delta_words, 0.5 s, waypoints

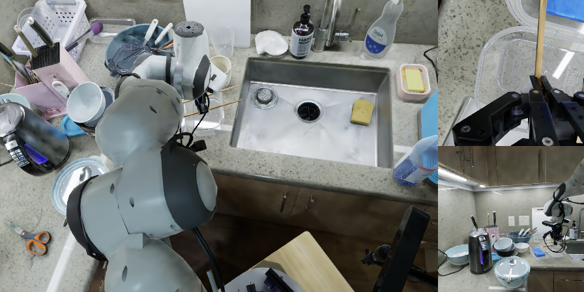R -156 867 556, -8 100 -2, -27 0 96, 6. Camera 964, -10 89 43, 99 11 0

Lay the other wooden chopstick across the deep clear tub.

R left 1 up 1 away 1 tipaway 0 close 3
